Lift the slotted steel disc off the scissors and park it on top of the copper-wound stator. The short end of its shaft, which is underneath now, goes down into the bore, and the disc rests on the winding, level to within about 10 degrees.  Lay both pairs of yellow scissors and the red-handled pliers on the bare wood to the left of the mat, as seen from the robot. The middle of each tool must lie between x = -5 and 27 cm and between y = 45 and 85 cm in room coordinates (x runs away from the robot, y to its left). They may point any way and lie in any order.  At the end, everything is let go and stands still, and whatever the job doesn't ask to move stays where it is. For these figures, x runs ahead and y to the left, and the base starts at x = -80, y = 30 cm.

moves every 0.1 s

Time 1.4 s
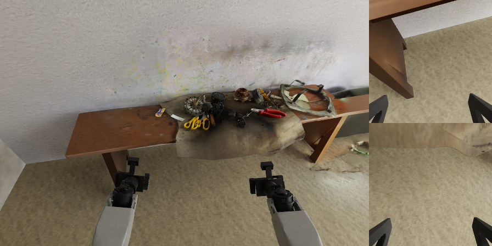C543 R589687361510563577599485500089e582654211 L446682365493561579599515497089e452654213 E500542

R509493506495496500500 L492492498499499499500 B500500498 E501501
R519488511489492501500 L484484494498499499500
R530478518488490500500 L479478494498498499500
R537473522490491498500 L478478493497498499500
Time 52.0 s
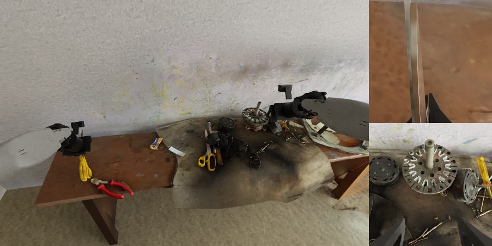C542 R592628403493575566599499511059e650571274 L388662382496590544598496517001e365577259 E500542

L497524497501499504499
L497526495501500504499
L497528494500500504499
L498530492499500503499
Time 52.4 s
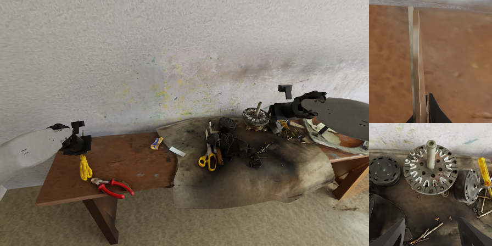C542 R592628403493575566599499511059e650571274 L387662384495589545598496518002e365577259 E500542

L499531491499500503499
L500533490499500503499
L501533489499501503498
L502532488499501503498
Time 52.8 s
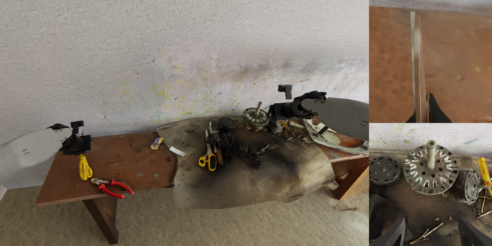C542 R592628403493575566599499511059e650571274 L387663384495589546598496518003e366578260 E500542

L502532488498501504498
L502532487498501504498
L503532487498501503498
L503531486498501503498
L503531486498501503498
L503531486498501503498
L503531486498501503498
L502517489498501503498
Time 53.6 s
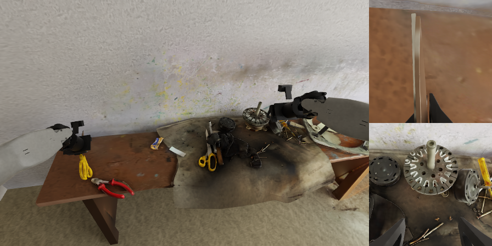C542 R592628403493575566599499511059e650571274 L386663385495589546598496518003e366578260 E500542

L500502492498501503498
L500494494497501501498
L498485498497502498498
L499489503497503491498
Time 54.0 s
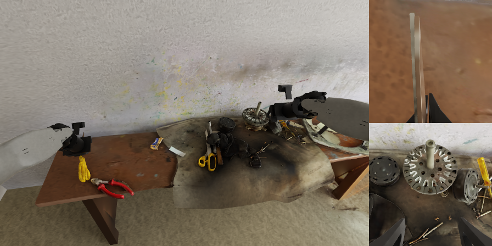C542 R592628403493575566599499511059e650571274 L388664382499591540599495516002e366577260 E500542

L499492508498504485499
L497495511498504483499
L500497513498504483499
L505499514498505483499
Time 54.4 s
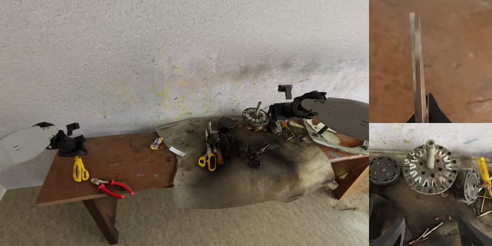C542 R592628403493575566599499511059e650571274 L386666382524591534595471511002e367578262 E500542

L508500514498505482499
L505498511499503490499
L504499510500503492499
L507499509499504488499
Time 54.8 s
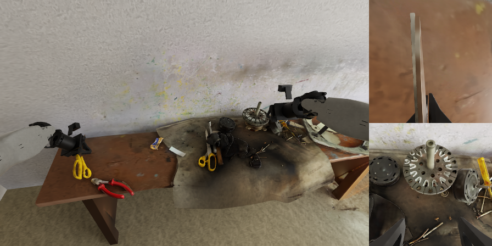C542 R592628403493575566599499511059e650571274 L389667384541586529589455508002e370580267 E500542

L502500510499503490499
L505500510499503490499
L507497511499504487499
L506491517500504489499
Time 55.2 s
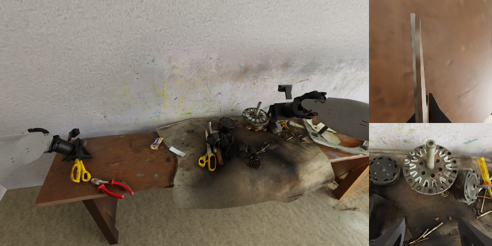C542 R592628403493575566599499511059e650571274 L388673382558578521579439508002e376581275 E500542

L505486519502502496499
L507486516503501499499
L508488510503501498499
L503492506
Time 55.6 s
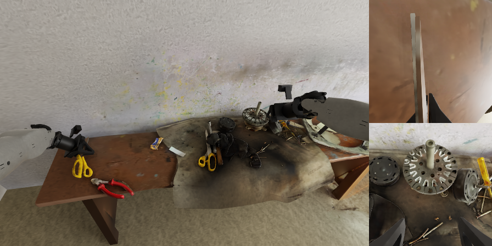C542 R592628403493575566599499511059e650571274 L390670386561577521577437506002e380581280 E500542

L501493505
L502493505
L502494504
L500495503
